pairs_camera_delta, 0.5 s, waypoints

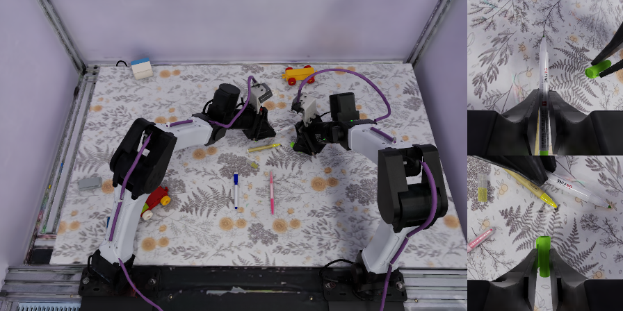R 183 -30 1062, -64 1 77, 60 -62 51, 14. L 111 -75 1092, 90 -2 44, 37 58 -73, 9. Camera 978, -3 -50 -87

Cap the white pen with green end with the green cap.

R: position x=-16 y=-19 z=-13 rotation rx=+0.9 ry=+1.4 rz=+18.6 grip=-14 | L: position x=-61 y=+24 z=-58 rotation rx=-8.9 ry=+4.2 rz=-9.3 grip=-9
